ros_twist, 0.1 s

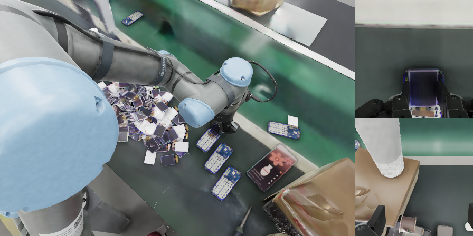R 367 -390 432, 48 -1 -88, 2 -100 2, 88. L 504 126 24, 0 0 -100, 1 -100 0, 33. Camera 145 3 749, 36 31 -88, 65 -76 0

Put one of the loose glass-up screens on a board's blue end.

right_twist: {linear: {x: 0.000, y: 0.000, z: 0.000}, angular: {x: 0.00, y: 0.00, z: 0.00}}
right_gripper: {position: 0.088}
left_twist: {linear: {x: 0.000, y: 0.000, z: 0.000}, angular: {x: 0.00, y: 0.00, z: 0.00}}
left_gripper: {position: 0.048}
